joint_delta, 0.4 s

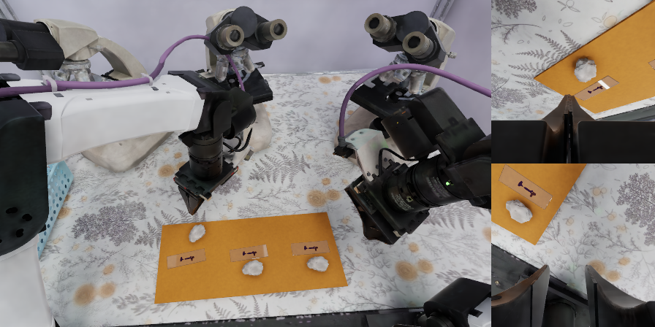R joints 26 54 46 -60 -4 -9, 154 -224 129, 31 22 -93, 59 -81 1, 39. L joints -44 114 87 -67 -1 -3, 238 88 71, -2 9 -100, -66 -75 -5, 0. Camera -47 -2 571, 61 -2 -79, -5 -100 -1

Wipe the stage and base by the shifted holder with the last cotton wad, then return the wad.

R500500500500500500501 L501534520447540466501
